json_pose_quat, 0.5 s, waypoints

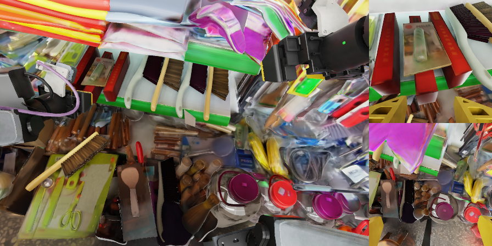R 270 -275 311, 48 1 -88, -2 -100 -3, 93. L 477 174 78, 75 -47 -46, -51 -86 4, 43. Camera 49 16 537, 51 -23 -83, -22 -97 13
{"right": {"position": [0.270, -0.275, 0.311], "rotation": [0.010, -0.969, 0.013, -0.248], "gripper": 0.093}, "left": {"position": [0.477, 0.174, 0.078], "rotation": [0.153, 0.825, -0.219, 0.497], "gripper": 0.043}}

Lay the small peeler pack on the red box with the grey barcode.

{"right": {"position": [0.270, -0.274, 0.312]}, "left": {"position": [0.419, 0.193, 0.106], "rotation": [0.157, 0.808, -0.236, 0.516], "gripper": 0.044}}
